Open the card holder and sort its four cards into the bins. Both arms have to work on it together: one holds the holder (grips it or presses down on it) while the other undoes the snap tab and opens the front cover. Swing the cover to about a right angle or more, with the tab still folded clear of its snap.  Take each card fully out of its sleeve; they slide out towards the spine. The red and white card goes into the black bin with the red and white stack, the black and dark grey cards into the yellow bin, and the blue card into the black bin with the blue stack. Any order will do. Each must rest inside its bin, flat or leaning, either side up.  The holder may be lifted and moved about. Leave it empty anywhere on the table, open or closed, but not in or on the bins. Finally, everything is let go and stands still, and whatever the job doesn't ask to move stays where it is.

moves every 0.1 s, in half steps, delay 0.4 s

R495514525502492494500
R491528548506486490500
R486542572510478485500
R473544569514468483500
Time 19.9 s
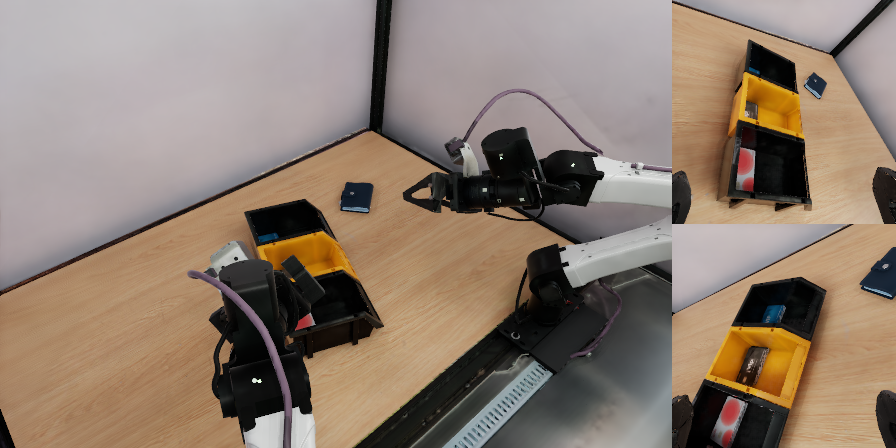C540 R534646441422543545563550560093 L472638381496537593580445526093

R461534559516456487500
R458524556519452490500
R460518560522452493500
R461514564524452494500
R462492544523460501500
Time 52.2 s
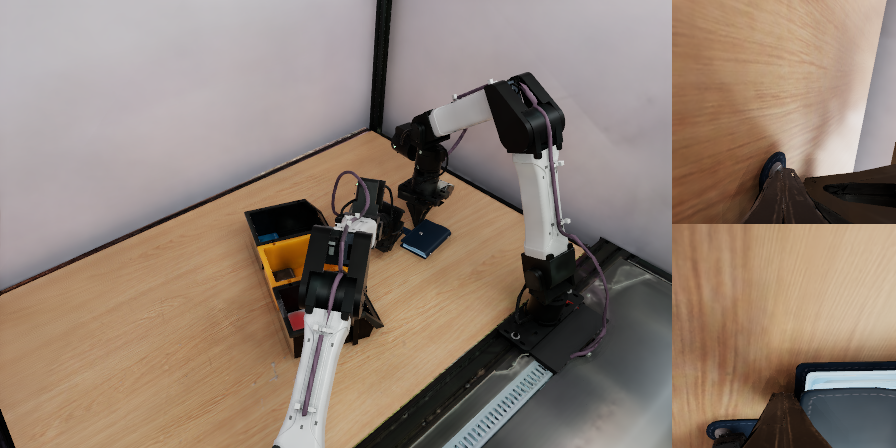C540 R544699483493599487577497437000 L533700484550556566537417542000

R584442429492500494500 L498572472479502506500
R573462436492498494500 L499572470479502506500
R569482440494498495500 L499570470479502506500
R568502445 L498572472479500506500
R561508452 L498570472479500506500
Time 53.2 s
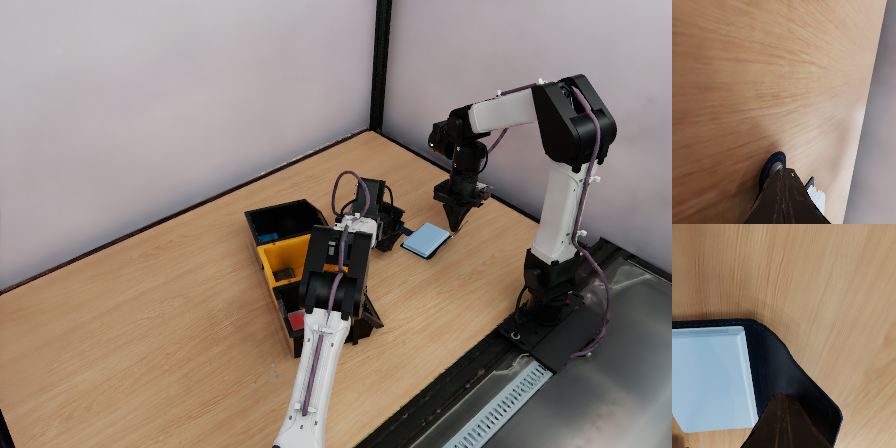C540 R563690467495598482576492435000 L533700484550556566537417542000

R470466548514496502500 L498572472479500506500
R449456567512498502500 L498572472479500506500
R434460572508498499500 L498570472479502506500
R435478558 L499570470479502506500
R437488549497502495500 L498570472479502506500
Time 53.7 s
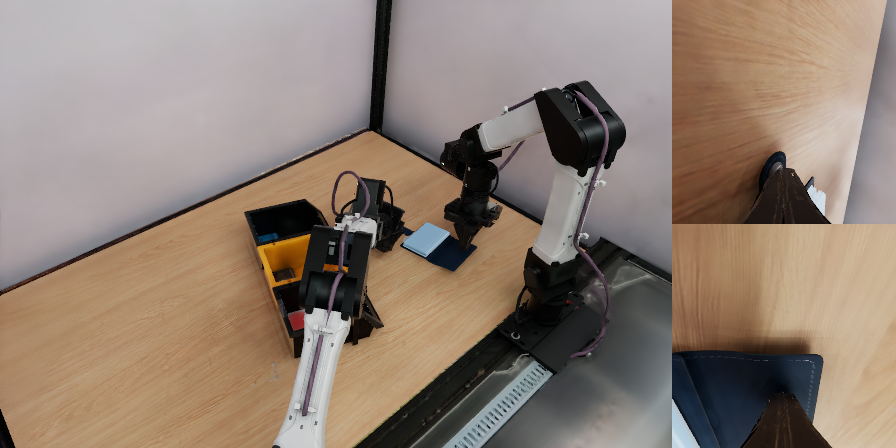C540 R566697463494598482576493436000 L533700484550556566537417542000

R437490549497504495500 L498572472479500506500
R436488553498506496500 L498570472479500506500
R451488540498506496500 L498570472479500506500
R461490530498504496500 L498570472479502506500
R468490523 L499570470479502506500
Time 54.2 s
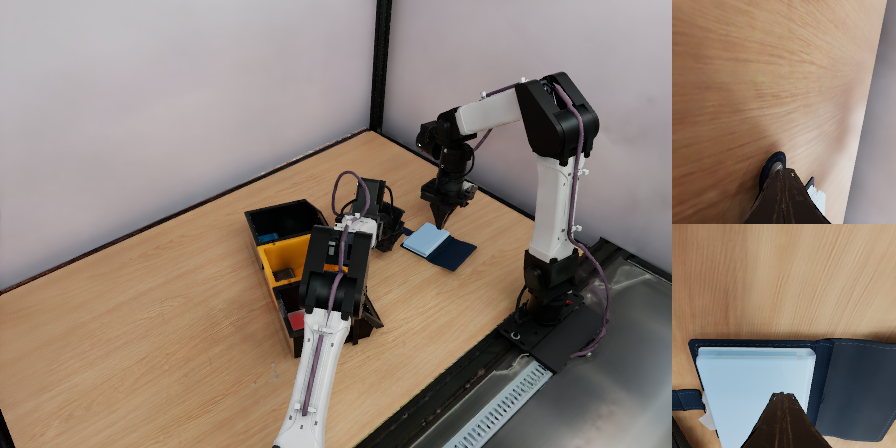C540 R553694477493599486578496438000 L533700484550556566537417543000

R468492523 L499570470479502506500
R470492519 L498570472479500506500
R482498509 L498572472479500506500
R492502504 L498570472479500506500
R497502500 L498570472479502506500
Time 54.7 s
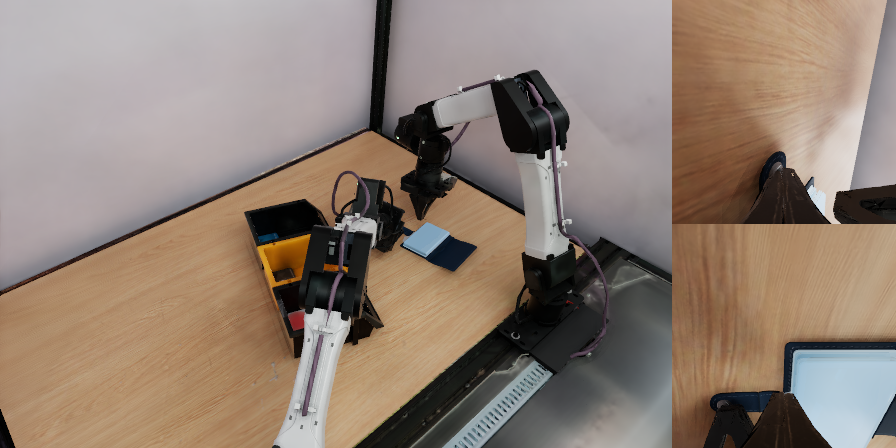C540 R544695485494599485578496438000 L533700484550556566537417543000

R498504499 L499572470479502506500
R498508499 L499570470479502506500
R498510499 L498570472479500506500
R500514497 L498572472479500506500
R501518496 L498570472479500506500
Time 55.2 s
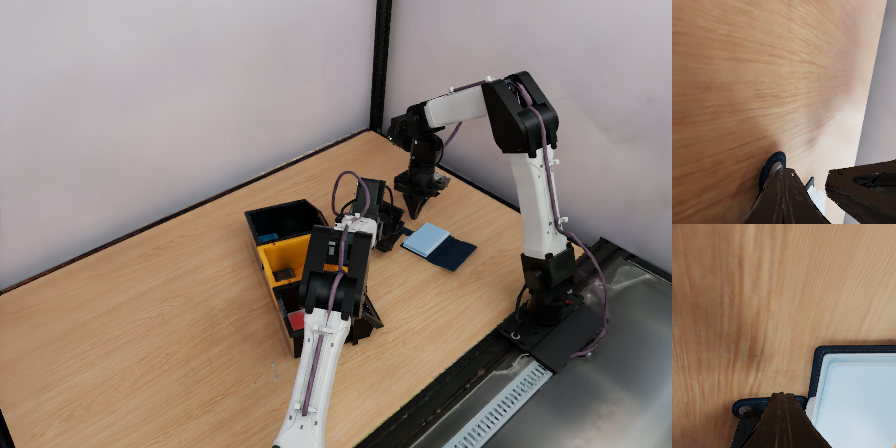C540 R542696486495599484578494438000 L533700484550556566537417543000

R501516496 L498570472479502506500
R501510498 L499570470479502506500
R501504498 L499570470479502506500
R498502499 L498570472479500506500
L498572472479500506500
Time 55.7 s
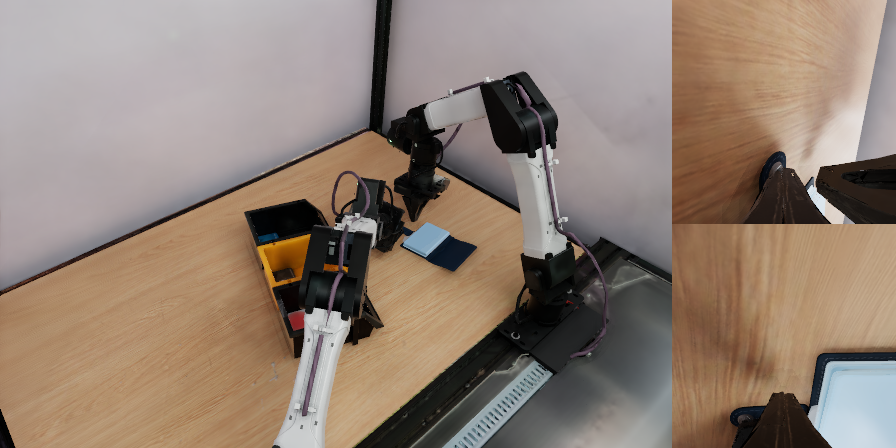C540 R542698486494599485578495438000 L533700484550556566537417543000

L498570472479500506500
L498570472479502506500
L499570470479502506500
L499570470479502506500
L498570472479500506500
